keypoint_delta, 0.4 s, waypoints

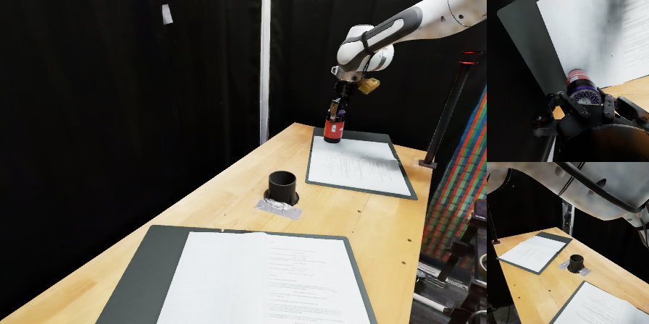R 373 378 998, -9 99 6, -62 -1 -78, 72. Camera 474, 0 50 87, 100 1 0

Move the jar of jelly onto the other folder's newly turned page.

R501479496473498472523500536
